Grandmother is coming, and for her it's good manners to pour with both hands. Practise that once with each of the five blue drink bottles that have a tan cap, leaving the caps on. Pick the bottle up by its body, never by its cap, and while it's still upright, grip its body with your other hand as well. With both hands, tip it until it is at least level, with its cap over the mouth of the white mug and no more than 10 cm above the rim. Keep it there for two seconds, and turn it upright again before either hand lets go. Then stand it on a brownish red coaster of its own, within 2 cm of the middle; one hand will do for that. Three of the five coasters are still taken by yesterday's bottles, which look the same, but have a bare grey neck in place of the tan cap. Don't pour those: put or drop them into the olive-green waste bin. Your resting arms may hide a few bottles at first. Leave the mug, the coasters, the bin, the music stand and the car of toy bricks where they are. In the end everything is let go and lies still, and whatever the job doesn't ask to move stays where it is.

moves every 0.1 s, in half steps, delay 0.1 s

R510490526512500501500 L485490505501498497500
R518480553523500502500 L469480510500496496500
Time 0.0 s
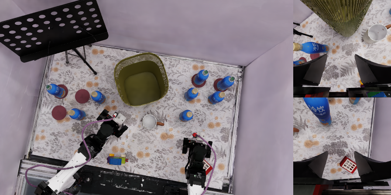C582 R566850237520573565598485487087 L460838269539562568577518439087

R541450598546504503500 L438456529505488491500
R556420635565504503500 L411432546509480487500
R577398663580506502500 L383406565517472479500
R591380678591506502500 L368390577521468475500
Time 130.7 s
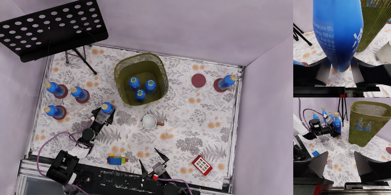C582 R500815224442512580581499559086 L456857279562506578578499438053

R498534505490500493500 L654452334500620500490
R497532503490500493500 L645466327497620503490
R498528501493500494500 L635484325493618508490
R500522500494500496500 L628500324490616511490
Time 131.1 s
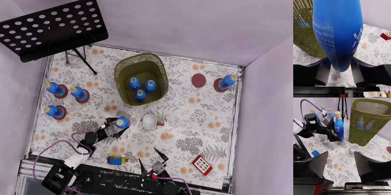C582 R499817225442515580581499559086 L478849257594504533533500406053

R501516497 L613502340492606512490
R501512497 L602502358494594511490
R501508497 L567516403493564510490
R502506499 L536528439492538510490
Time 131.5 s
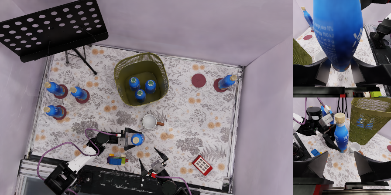C582 R499819225442516580581499559086 L495842239599504491490504401053

L510538469490518511490
L500538487490510511490
L500536491492506510490
R500496500 L501534493492506510490
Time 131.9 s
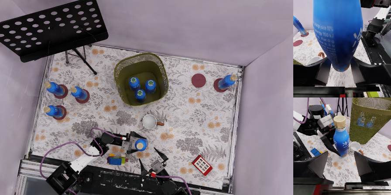C582 R499820225442517580581499559086 L498842234598504480480504402053

R500496500 L501532493491504509490
L502532495491504509490
R500496500 L500530496491504509490
L500522496492504506490
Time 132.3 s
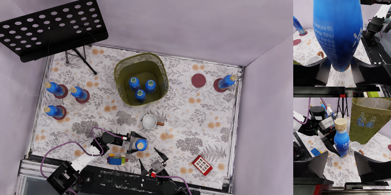C582 R499820225442517580581499559086 L498845234598506479479501402053

L500508496
L500498496
L499494498
L500494500
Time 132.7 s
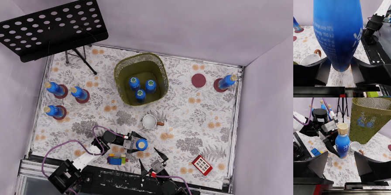C582 R499820225442517580581499559086 L498847233597508478478499403053

L500496500
L500496500
hold
hold
R490490516503500503485
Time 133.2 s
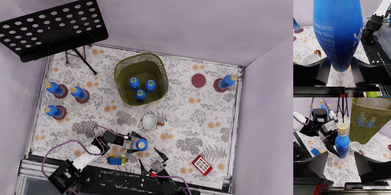C582 R499820225442517580581499559086 L498847233597508477477499403053

R480484529507498506485
R468482546508498507488
R462478557509500509500
R463474553510498508500
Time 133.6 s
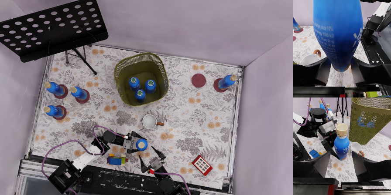C582 R497823230443519580581499558072 L498846233597507477477498403053

R466466546511498510500
R471458542511498510500
R472452539514498511500
R475478536510498507500
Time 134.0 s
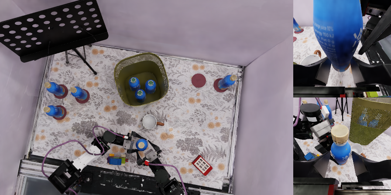C582 R493826236443521580581500558072 L498846233597507477477499403053

R479508530503498503500
R488518517
R496520506
R498504501506500504495
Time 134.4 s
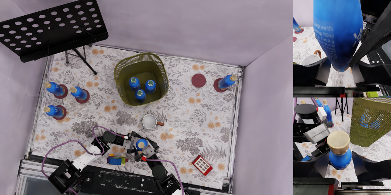C582 R491829239443522579581500558072 L498846233597507477477499403053

R498490501506500504495
R497476503507500506492
R497476503507500506495
R497476503507500506486
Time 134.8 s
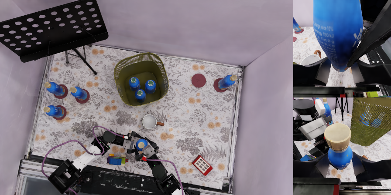C582 R491831239443522579581500558063 L498846233597507477477499403053

R495474504507498506489
R495474504507500506460
R495474504509500505460
R493472503496496511460 L497496497489500505490
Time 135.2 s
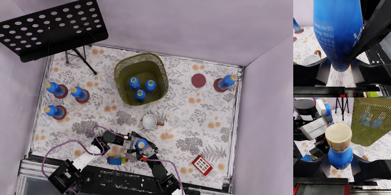C582 R491831239443522579581500559054 L498846233597507477477499403053

R486470504483492516460 L493490494476500511490
R486478504457488526460 L488494488454500524490
R486484504439486535460 L481498482432498534490
R487490506424486542490 L477504478416500541490
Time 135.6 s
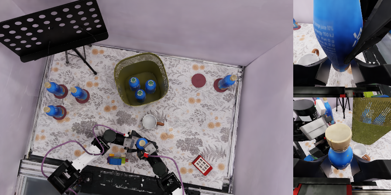C582 R491830240440529575580514559052 L497845233597510477479484404053

R488496503415486546490 L475514470405500546490
R489500505410488548490 L475510470399502549490
R491498504410490548490 L474506468396502551490
R491496504408492549490 L474498468395502549490
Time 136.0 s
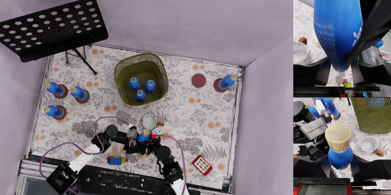C582 R492833244432544558572551547052 L496844231595517474488443419053

R493498503408492549490 L476492467395502549490
R493502503407494547490 L478490471394504547490
R495504503406494545490 L480486472393506545490
R495506503407496543490 L484482474392508543490
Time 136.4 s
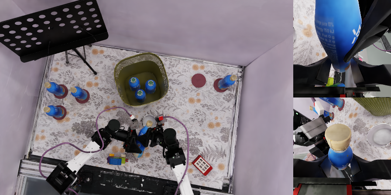C582 R492835247422549539560577523052 L494842230593522469502416445053

R496506502407496543490 L485476476391508541490
R496506502413496540490 L488474479399508538490
R495506504417496536490 L492470482404508536490
R495506503439498526490 L493476479426510525490
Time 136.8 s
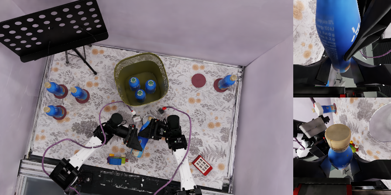C582 R492840249413546516543589483052 L494839231590523462520403489053

R494508501456498518490 L496480478444512517490
R497508493474500510490 L494486472464514508490
R496510491485500505490 L495490469474514505490
R497506493490500502490 L494492472481514502490
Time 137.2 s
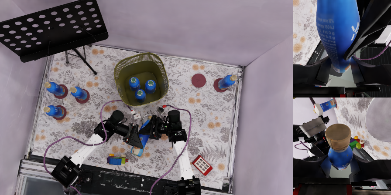C582 R492842249410542510538587470052 L494838232589522460526404504053

R497506493492500502490 L493492470481514502490
R497506495492500502490 L493492470481514502490
R497506495492500502490 L493492470483514501490
R499506494492500502490 L493492470483514501490
R499506494492500502490 L493492470483514501490
R499506494494500501490 L494492472483514501490
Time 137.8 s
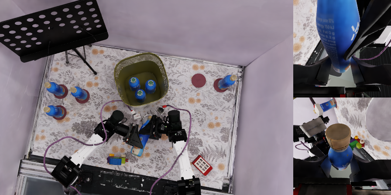C582 R492842249410542509538587469052 L494838232589522460526404505053

R498506496 L494494472485514500490
R499506498 L495494474487514500490
R500506500 L494496477488512499490
R501506502 L494496478490510498490
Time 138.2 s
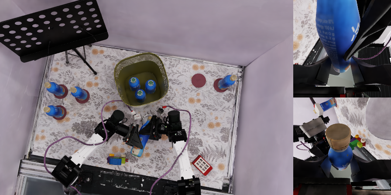C582 R492842248409542508537586466052 L494837231588522457528404508053

R502504504 L493496481493510499490
R502504504 L494498483495508498490
R501504506 L495498485497508497490
R501504506 L496498486497506497490
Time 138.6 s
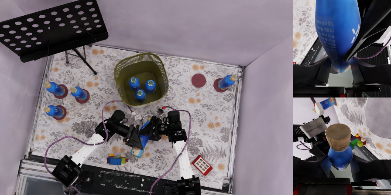C582 R492842248409541507536586465052 L494837230587521456528405510053

R502504508 L494498487498506496490
R502504508505500497490 L495498489498506496490
R500504509505500497490 L495498489498506496490
R498498501502500499490 L500496500504500498490
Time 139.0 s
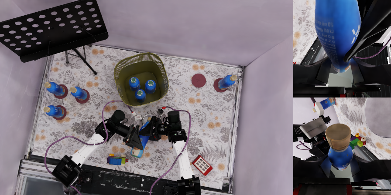C582 R492843247409541506537586464052 L494837230587521455528405511053

R499494494499500503490 L504494509508494498490
R499494498501500502490 L503496505506496499490
R501496502503500501490 L501496502502498499490
R500494504 L502496504
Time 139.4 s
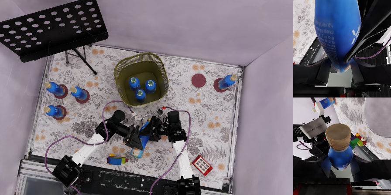C582 R492843247409541506536586463052 L494837230587521455529405512053

R500494504 L502496504
R500494504 L502496504505498497490
R500494504 L502496504505498497490
R500494504 L502496504505498497490
R500494504 L502496504505498497490
R497506503518502492490 L500508496519498493490
R495516503532502483490 L499520487531498490490
R498510505555504472490 L500526485556498478490
R502498514576508465490 L500526487578498468490
R507480519593510457490 L504520494596496460490
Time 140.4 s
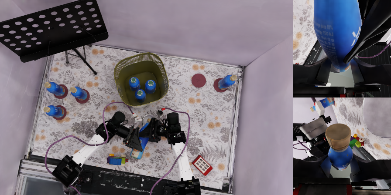C582 R491844245411544509540587471052 L493840227587521455525403503053

R510470526602512455490 L507516501607496455490
R512466530609514454490 L510516511611494453490
R512464532611514453490 L510516517614492452490
R512460532611514453490 L511512524613492450490
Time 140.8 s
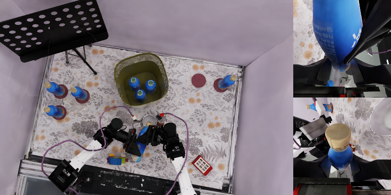C582 R491841242421553532558581508052 L493844224590521461505408461053

R513454534613514454490 L512506532614492447490
R515448533615516453490 L516508539614490447490
R517444532615518453490 L517510543613490448490
R516432526615516453490 L517504547614490445490
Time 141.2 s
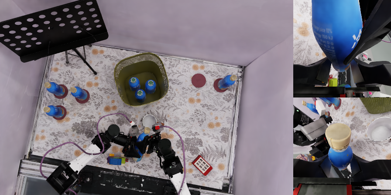C582 R491839240431550552571562535052 L493848224593519467489429430053

R516420519616516455490 L517498552613488443490
R512418512609514459490 L514500555604488448490
R508420503600510463490 L512504554595488452490
R502430499579504475490 L511506552572488465490
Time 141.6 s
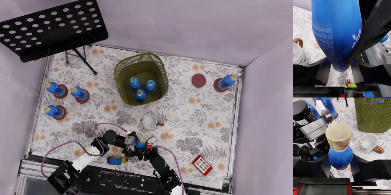C582 R490835237442535574582521554052 L496850227596509472475474407053

R494438496559498484490 L507508549553486476490
R493434503541496494490 L506500546534486484490
R493432508529494500490 L503492545524484489490
R493434508524494504490 L501494541518484492490
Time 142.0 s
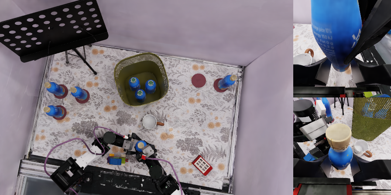C582 R490834236445529579583505556052 L497849229596505472473491404053

R493436508522494505490 L501496541516484492490
R490436507522494505490 L501496539516484492490
R489436505522494505490 L501496539516484492490
R489436505522494505490 L501496539516484492514
R492436506523494507490 L501496539515484493506
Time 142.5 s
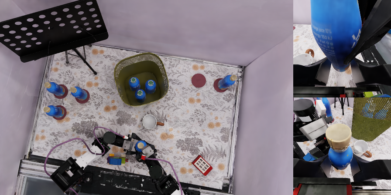C582 R490834236445529579583505556052 L497849229596505472473492404053

R493438508521496508490 L500498538513486494523
R493438508517498512490 L501508539504482500513
R493442508515500513490 L477518531495484504524
R494446507513502514490 L450526525489488510513
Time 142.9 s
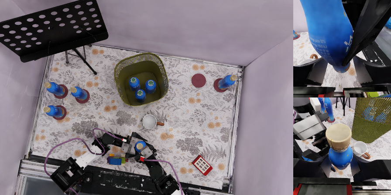C582 R489832236443527578581500559052 L497846230595502470470504405078

R496458506510502513490 L414532524484490514510
R499478503504502509490 L387534517481494516500
R509488514498502501490 L397508517484492514500
R516490526492500497490 L418488518485490516500
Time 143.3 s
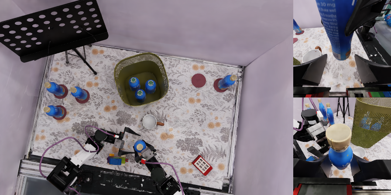C582 R489825237442519579581501559052 L484847236597503474474503404087

R549482552491506491490 L439480502484486523500
R576486573489512485490 L443480491480482529500
R606492601492520482490 L441468468481486531500
R620496616495524480490 L435464451481490531500
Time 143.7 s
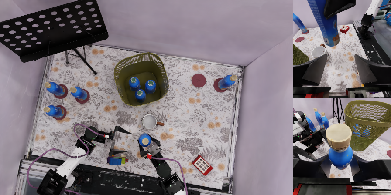C582 R500814249450515585586500551052 L476837235597507477476507403087

R628510628496528482490 L436468448481494526500
R628518635499528483490 L438474452482498524500
R630530638500530487490 L452496472482498519500
R634532641504532489490 L467510486483496515500
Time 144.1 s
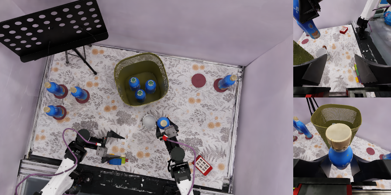C582 R523813271469517593594493533052 L468824230597511477476512404087

R636532642507536490490 L482542489479494516500
R635528640509536491490 L490560487475494518500
R633526639510536493490 L490554489477494517500
R634528638511536495490 L490552489477494517500
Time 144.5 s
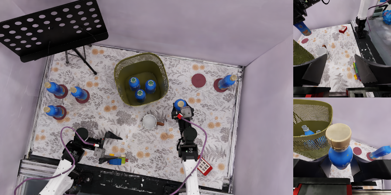C582 R544819293487517598598490515052 L467825229596513477475511404087

R640532636510538498490 L491552491476492515500
R641536633510540498490 L491548491476492515500
R639542630508540498490 L492548493476492515500
R636546627508538498490 L493544494478492515500
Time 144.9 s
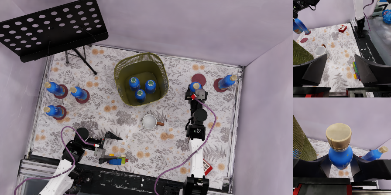C582 R565825315505512599599488496052 L467827229596513476475510404087

R617550609511532499490 L493540494480492514500
R598554593511528499490 L496532495483494510500
R549602552499514503490 L497518497488496508500
R506642523487504506490 L499506498493498503500
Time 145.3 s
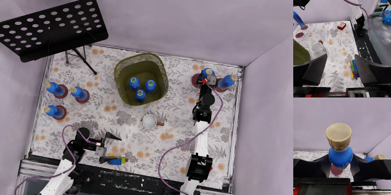C582 R581833332519507598598488482052 L466831228596517478478501403087

R482640499479496516490 L500500500
R477630489474496525490 L500496500
R478588486479498527490 L501494502
R481552487486500526490 L501494502
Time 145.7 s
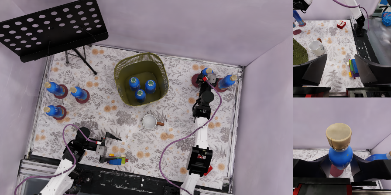C582 R581846333519513597598492482052 L466832228596517479479499402087

R483544486487500519490 L502496499
R483544488487500515490 L502496499
R485542487487498510490 L502494499
R485542487486498509490 L501494502
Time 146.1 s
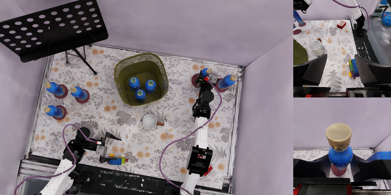C582 R580846333519513597598498481052 L466832228596517479479498402087

R487542486486498509490 L501494502
R487542486485498507490 L501494502
R487540486487498506490 L502494499
R488534488489498505490 L502496499
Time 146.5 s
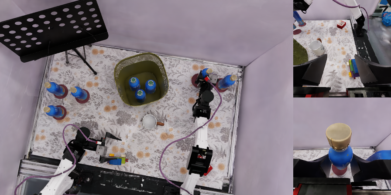C582 R580849332519516597598499481052 L466832228596517479479498402087

R490520492493498503490 L500496500
R490502498 L500496500
R495488503
R499484503
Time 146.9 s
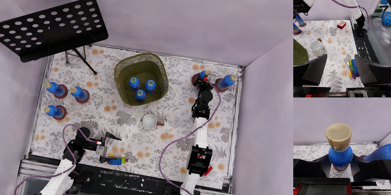C582 R579853330517522596598500482052 L466832228596517479478499402087

R501484502
R503484503
R503484501
R505496506
R506506513
R504544509499500498490
R504584505494500501490
R504576505494500501490
R503568503491500500490
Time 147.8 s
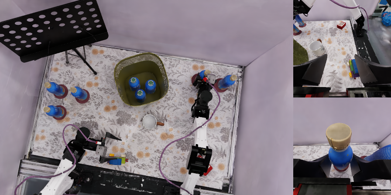C582 R578855331517520596598500482052 L466832228596517478478499402087

R503556501491500500490
R503546501494502501490
R503546501494502501490
R503546501494500501490
R503546501494500501490
R503546501494500501490
R503510503497500499514
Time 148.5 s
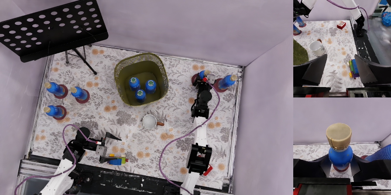C582 R578856331517521596598500482052 L466832228596517478478499402087

R504474505502502499505
R503486503499500498522
R502512499494502501513
R501532493487502501525
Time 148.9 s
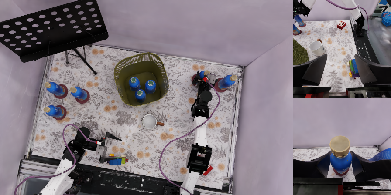C582 R579851333517513598598500483067 L466832228596517478478499402087

R502540490483502501514
R498546472479500503510
R494550454475500503500
R489530419471500504500
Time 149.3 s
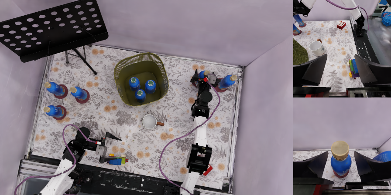C582 R579849333517511598598500483086 L466832228596517478478499402087

R485504390471502504500
R483466378475502503500
R482448376479502503500
R488462407481500502500
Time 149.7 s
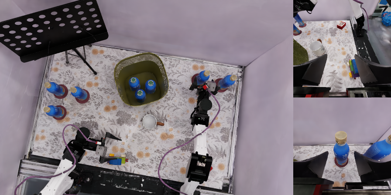C582 R576838319517511598598500483086 L466832228596517478478499402087

R493492433479500503500
R498542461473502504500
R500584471465502505500
R502600475463502506500
